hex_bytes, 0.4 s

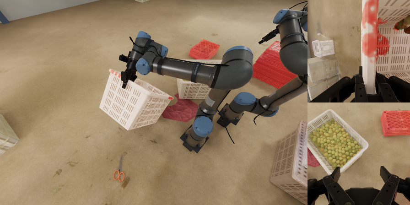R 868 496 992, -38 86 34, 69 2 72, 88. L -177 548 534, -41 73 -55, 44 68 58, 20. Camera 1096, 0 80 60, 100 0 0

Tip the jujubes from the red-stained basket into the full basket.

8008008008008008000007B776A2E986CA45A3EFF3
